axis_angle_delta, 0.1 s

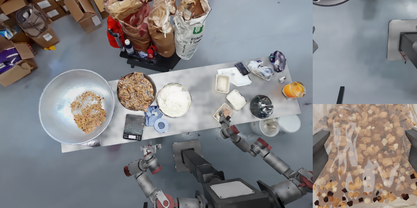R 489 -250 74, 44 -47 -77, -82 -56 -12, 60. L 325 460 229, 1 -2 -100, -2 -100 2, 82. Camera 503 392 1463, 12 -2 -99, -15 -99 0

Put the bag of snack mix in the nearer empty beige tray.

right position: 0.0 0.2 -1.5; rotation: -0.15 -0.98 0.13 4.1; gripper: 2.0
left position: 3.3 -2.0 -0.3; rotation: -0.06 -0.76 -0.65 4.1; gripper: 7.7
